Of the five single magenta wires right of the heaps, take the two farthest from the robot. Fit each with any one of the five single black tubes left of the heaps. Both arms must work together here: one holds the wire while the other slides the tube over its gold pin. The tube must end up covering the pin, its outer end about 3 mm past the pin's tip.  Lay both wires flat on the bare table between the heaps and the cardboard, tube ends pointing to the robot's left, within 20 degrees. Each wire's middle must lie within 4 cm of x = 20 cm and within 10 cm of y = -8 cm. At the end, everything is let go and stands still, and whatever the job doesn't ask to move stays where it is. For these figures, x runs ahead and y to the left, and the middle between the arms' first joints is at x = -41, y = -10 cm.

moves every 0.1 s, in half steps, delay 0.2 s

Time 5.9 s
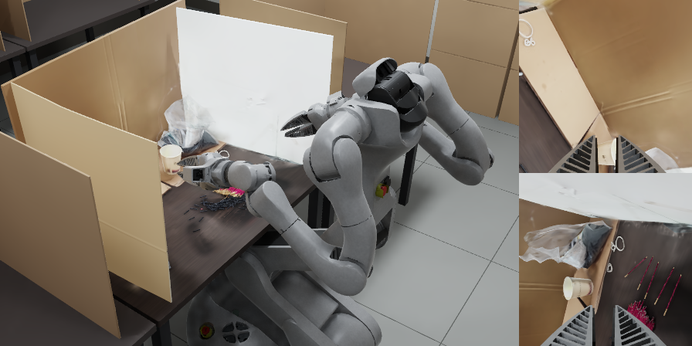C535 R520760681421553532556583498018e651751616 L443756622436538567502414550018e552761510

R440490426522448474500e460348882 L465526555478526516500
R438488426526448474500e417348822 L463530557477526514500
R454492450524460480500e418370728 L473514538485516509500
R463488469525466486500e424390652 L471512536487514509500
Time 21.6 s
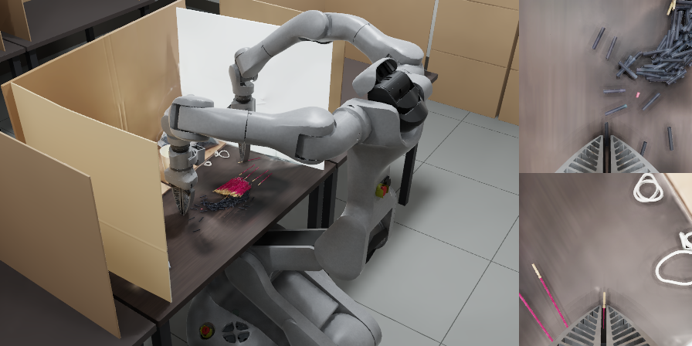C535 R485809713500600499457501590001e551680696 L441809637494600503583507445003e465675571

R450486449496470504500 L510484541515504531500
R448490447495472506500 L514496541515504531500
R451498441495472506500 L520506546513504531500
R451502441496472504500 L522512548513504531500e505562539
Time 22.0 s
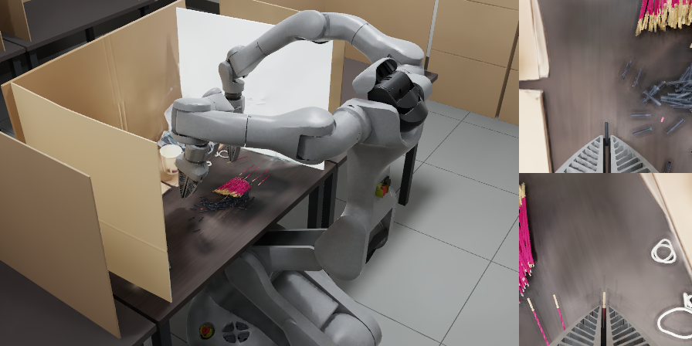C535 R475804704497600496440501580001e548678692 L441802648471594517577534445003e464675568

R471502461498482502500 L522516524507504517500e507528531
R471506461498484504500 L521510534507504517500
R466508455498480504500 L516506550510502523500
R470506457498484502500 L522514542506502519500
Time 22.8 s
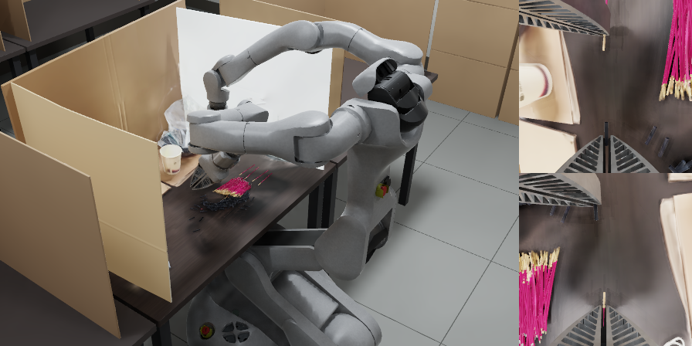C535 R462806688494600492422500562001e541683686 L446805664445578531560563450003e469690582

R489504483500496500500 L511510517e519492532
R493504487 L506498525504502504500
R493502489 L504498518
R493502489500498502500 L507506511502500502500e516484523
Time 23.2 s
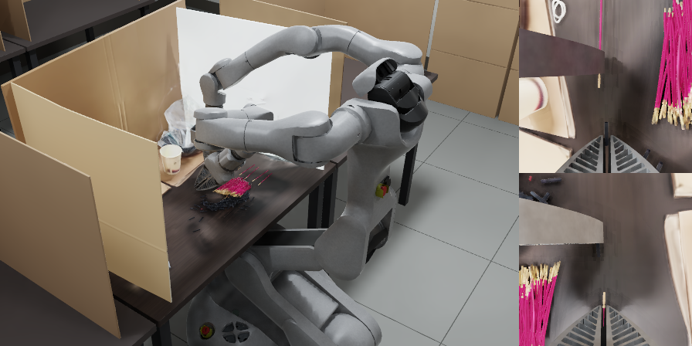C535 R460807685494600492420500560001e540686683 L449807668442575531558565451003e472691589

R495502492 L505504510e520476528
R497500492498498500500 L500488522504500504500
R493500491 L500494518
R495502492 L503502510502500502500e516480522
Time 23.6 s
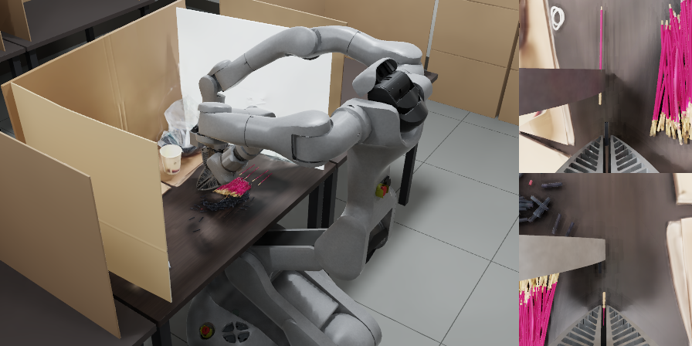C535 R459808683494599492420500560001e539687683 L450808669441574532557566451003e475689592

R499500494 L502502504e513480517
L497486514
L497492508
L500496504
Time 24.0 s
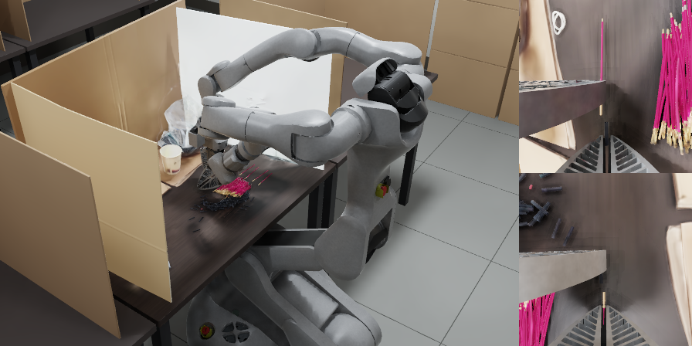C535 R458808683494599491419500559001e539688682 L450809670440573532556567452003e477687595

L500496504
L500496504
hold
hold
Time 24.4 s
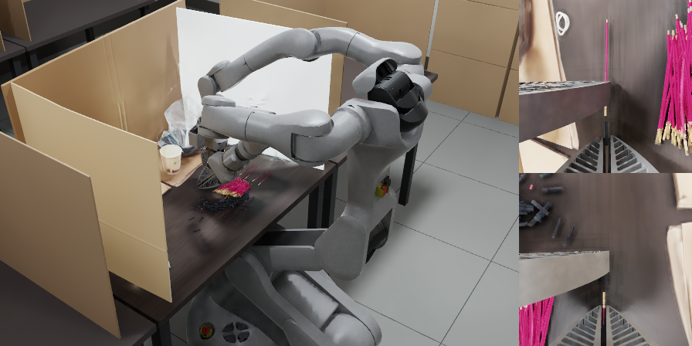C535 R458808683494599491419500559001e539688682 L450808671440573533556567452003e477687595

hold
L502500502
L506498505
L506500505e511484513
Le511486511
L498494504
hold
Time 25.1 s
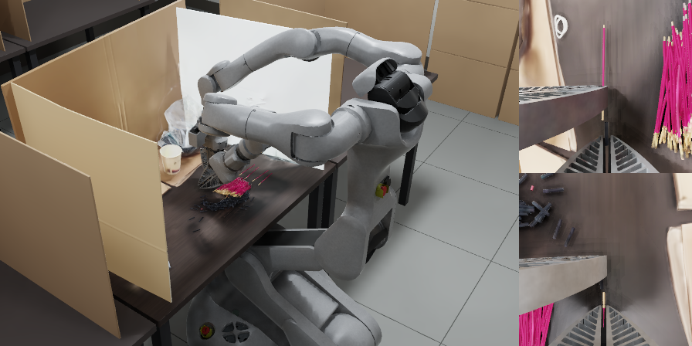C535 R458808682494599491419500559001e539688682 L451808672440573532557567452003e478686597

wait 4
L498502500
L500500500
L500500502e515478515
L502500502e520474520
L501490514
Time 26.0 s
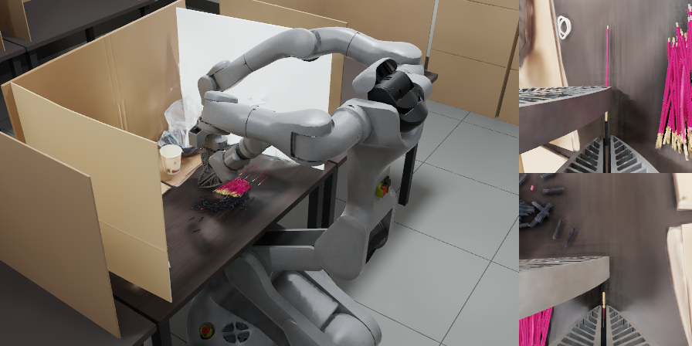C535 R458808682494599491419500559001e539688682 L451808671440573532556567452003e479685597

hold
hold
hold
hold
hold
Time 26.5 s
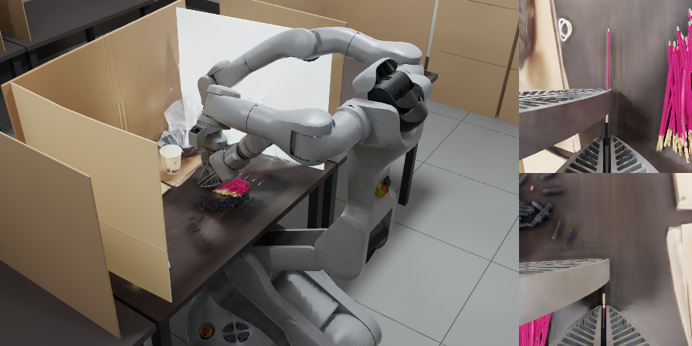C535 R458808682494599491419500559001e539688682 L451807672440573533556568452003e481682599

L502502500
L504502502
L504502504
L505502507e519486516
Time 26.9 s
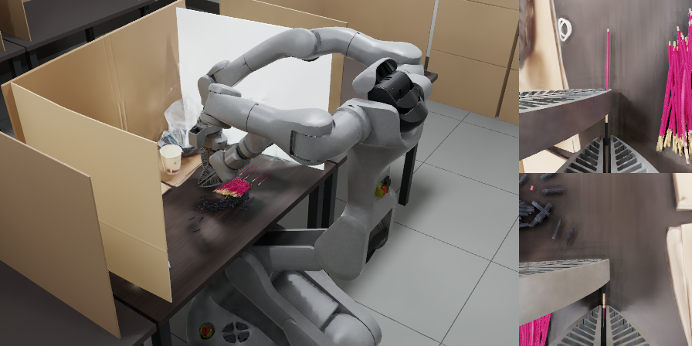C535 R458808682494599491419500559001e539688682 L451808672440573533556568452003e481682600

R500500498500498500514 L506502505e517486514
R500500498500498500509 L506498505
hold
hold
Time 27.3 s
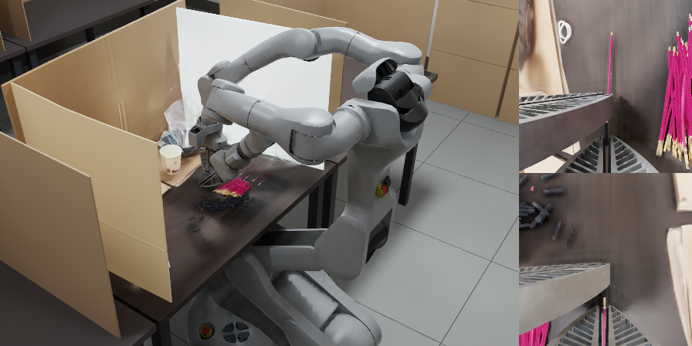C535 R458808682494599491419500559008e539688682 L452808673440573533556568452003e483680602

L502502498
hold
R505504508
R509506515
R510506519
R508506519
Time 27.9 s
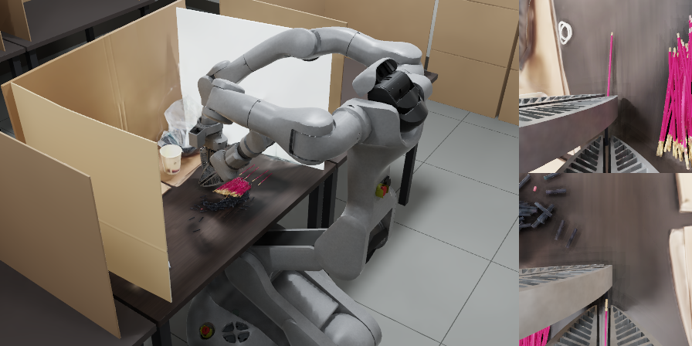C535 R459808682494599491419501558009e539687682 L452808673440573533556568452003e483680602

R505504514 Le511488509
R505504512 Le513488509
R507506513 L501494508
R507506515
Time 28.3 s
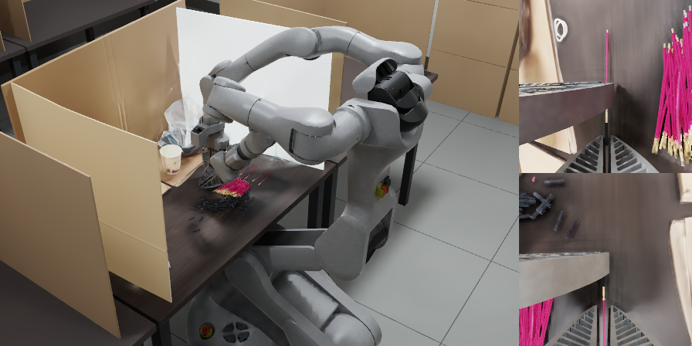C535 R460809684494599491419501558009e540687684 L452808673440573532556567452003e484679602

R507504517
R505504514
R503502510
R501502508
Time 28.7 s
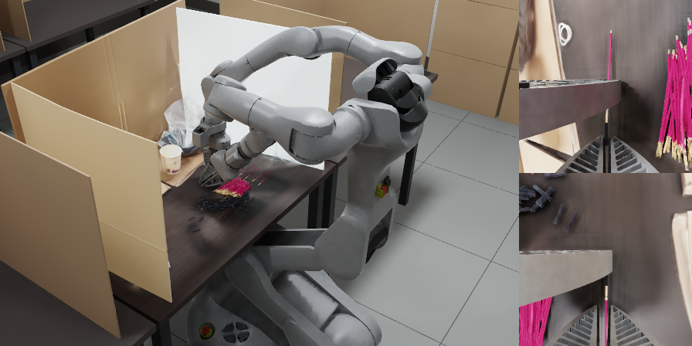C535 R461810685494599491419501558009e540687684 L452808673440573533556567452003e485678603

R501502508
R501502508
R501502508
R501500506500500500495
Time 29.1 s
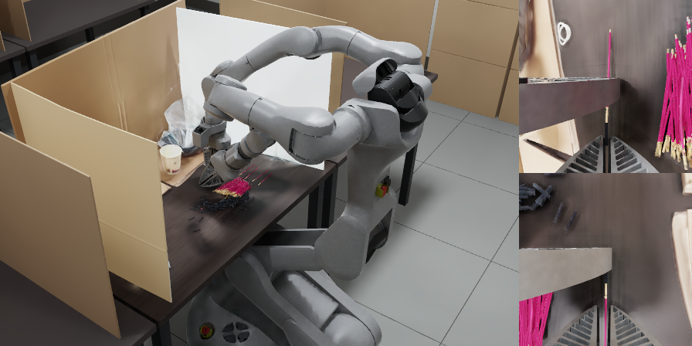C535 R461810685494599491419501558009e540687685 L452808673440573533556567452003e485678603

R500500504500500500495
hold
hold
hold
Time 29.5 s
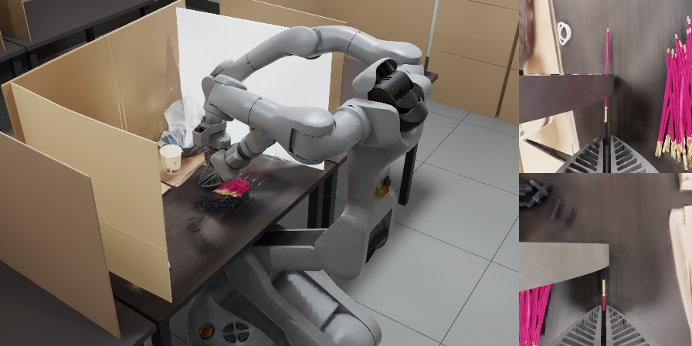C535 R461810686494599491419500558001e541687685 L452808673440573533556567452003e485678603

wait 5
L498500500
L496502498
hold
hold
hold
hold
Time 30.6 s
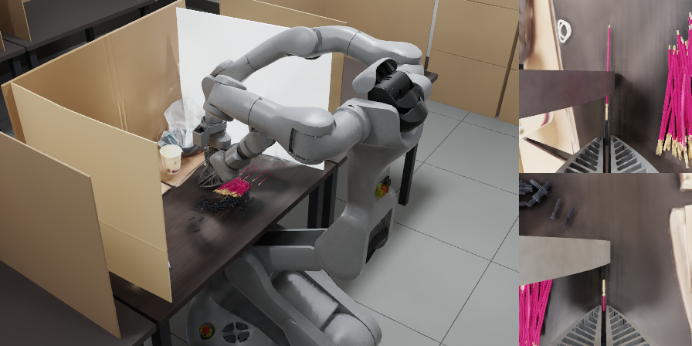C535 R461810686494599491419500558001e541687685 L451808673440573533556568452003e485678603

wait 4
L502500500
L504500502
L504500502
L504500502
hold
L504500502
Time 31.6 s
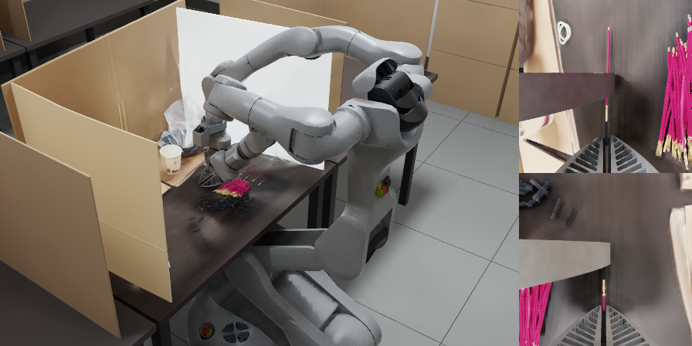C535 R461810686494599491419500558001e541687685 L452808673440573533556568452003e485678603

hold
L504500502e509494509
Le509494507
hold
hold
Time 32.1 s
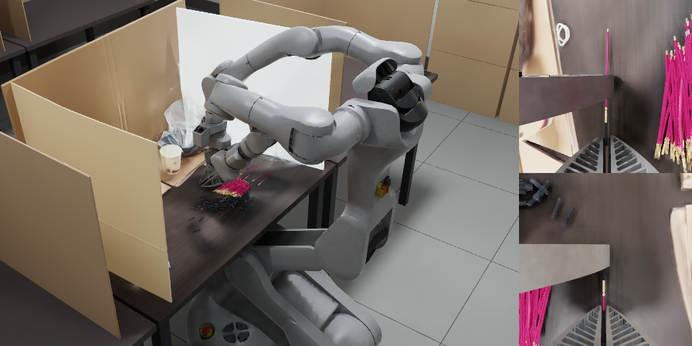C535 R461810686494599491419500558001e541687685 L452808674440573533556568452003e486678603

hold
hold
hold
L503500506500500500508
L507502511
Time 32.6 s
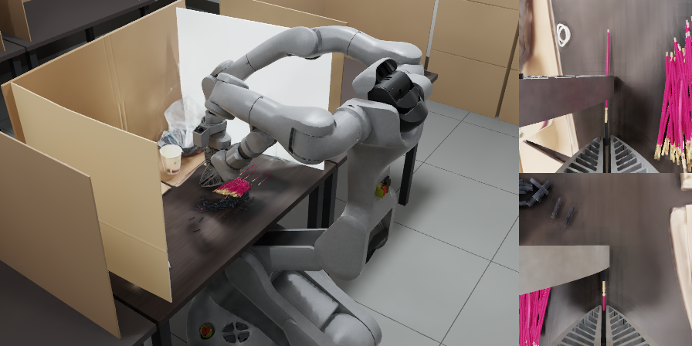C535 R461810686494599491419500558001e541687685 L452808674440573533556568452003e486678604

L509502513
L511502513
L511502513
L509502509
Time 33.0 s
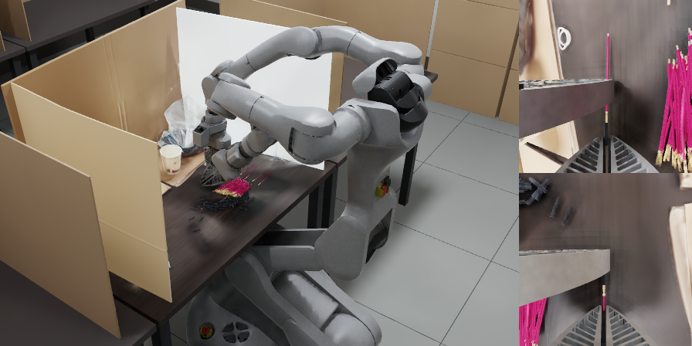C535 R461810687494599491419500558000e541687685 L453808675440573532556568452003e488678605

L507502509
L507502509
L509502509
L507500507
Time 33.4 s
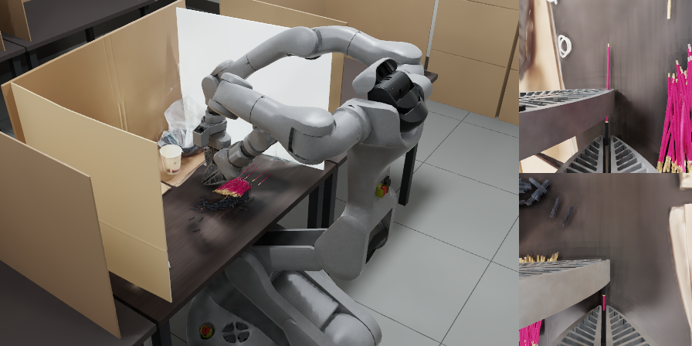C535 R461810687494599491419500558000e541687685 L454808677440573533556568452003e489679606

L504500502
hold
hold
hold
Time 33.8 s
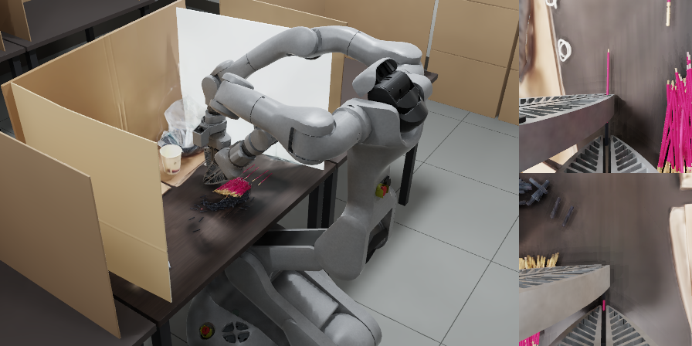C535 R461810687494599491419500558000e541687685 L455809678440573533556567452003e489679607

hold
hold
hold
hold
hold
L498500500
L498500498
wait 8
L498500500500500500514
L498500500500500500505
hold
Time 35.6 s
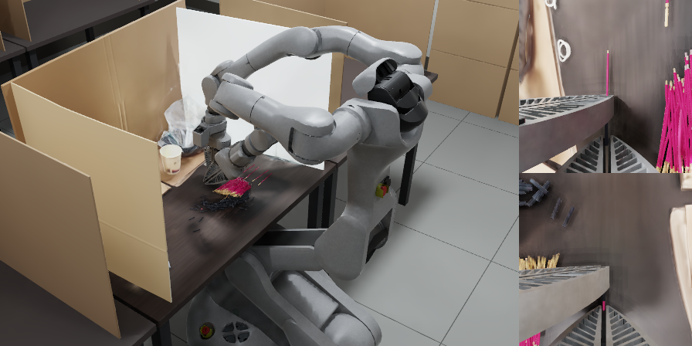C535 R461810686494599491419500558000e541687685 L455809678440573533556567452005e489679606

hold
hold
hold
hold
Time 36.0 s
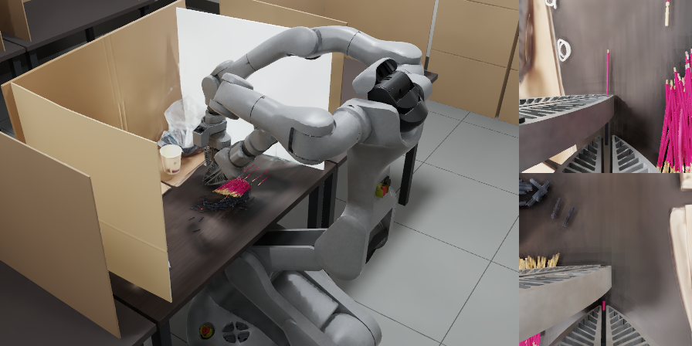C535 R461810686494599491419500558000e541687685 L455809678440573533556567452006e489679606

L504496496
L508490495
R493496505506500503500 L505476470494502495500
R485492511512500505500 L499464448491504489500
R487492509512502505500 L492464453493502491500
R489494507510502505500 L488472457491504489512
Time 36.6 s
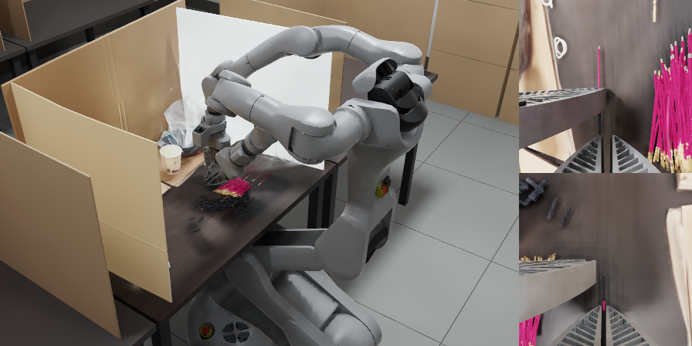C535 R460809687493600494419498558000e540686685 L457806673443576532557564449006e487675604

R493498507510502503500 L490482455489506485512
R493498505510500503500 L484484454489504487507
R496500502508500503500 L488488473495502493500
R498502502506502503500 L492492479497500494500
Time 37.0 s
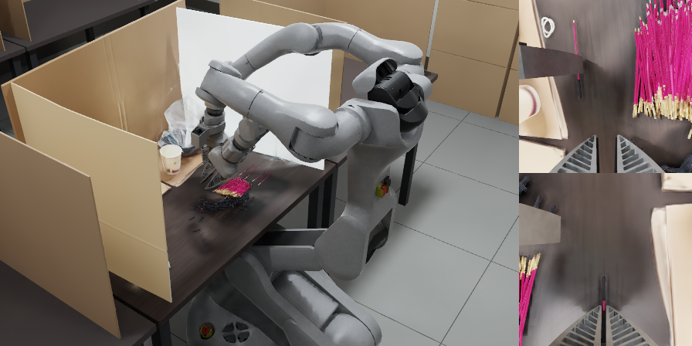C535 R457809689489599501419490558000e540683683 L455802663451583527561555443016e482665596

R498502504506502503500 L496496478495502492500
R500502504 L494494481495502493500
R500502502504500500500 L495496486497502494500
R500504502 L495498488496502496500
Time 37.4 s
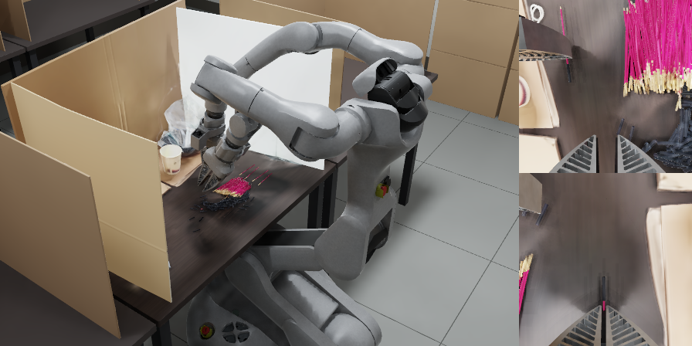C535 R456809690487599506420486558000e539682682 L454801658456586525563549440016e480660591

R500504500504502500500 L497498490496500496500
L499498492
R502504500 L495496492498500498500
R502502502502500500500 L497498490498502496500
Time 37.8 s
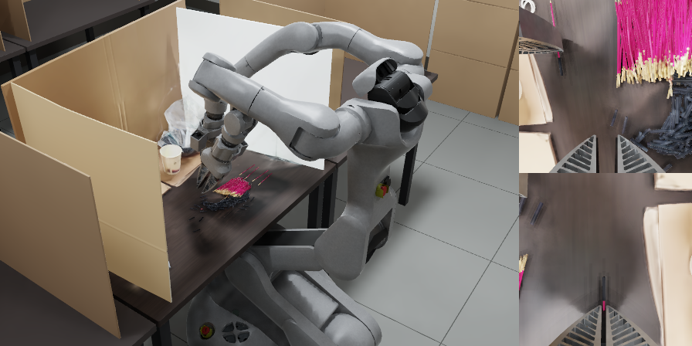C535 R456809690486599508420484558000e539682682 L453801656460589523564545438016e480658589

R500504502 L497498494
R502502502 L498498496
hold
R502502502
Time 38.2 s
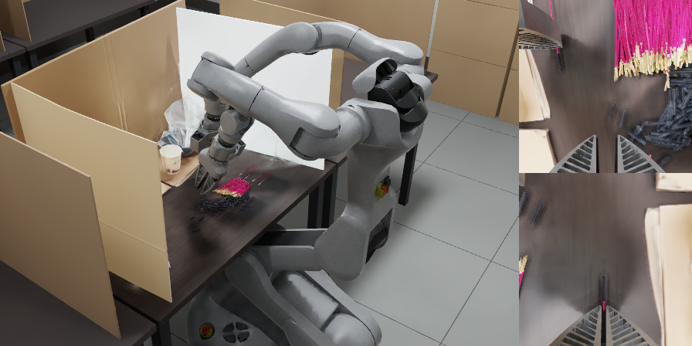C535 R455810690486599509420483557000e538682681 L453801654461590522564543437016e479657588

R502502502
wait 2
R502500500502500500509 L494502473491504489500
R502500500502500500509 L489502447484506478500
R515474507498500498506 L481496446486506477500
